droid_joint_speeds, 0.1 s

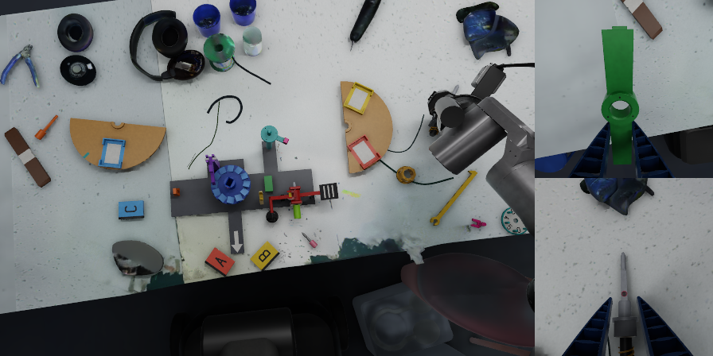R joints -46 -62 64 -62 -40 41 -12, 491 -502 52, 45 -36 -82, -62 -78 0, 31. L joints -50 95 -70 -77 -73 -58 -71, 321 540 165, 7 1 -100, -19 -98 -3, 24. Camera 241 -57 859, 17 -2 -99, -11 -99 0

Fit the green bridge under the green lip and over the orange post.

[0.00, 0.00, 0.00, 0.00, 0.00, 0.00, 0.00, 0.70, -0.08, 0.02, 0.04, -0.09, -0.10, 0.00, 0.00, 0.88]
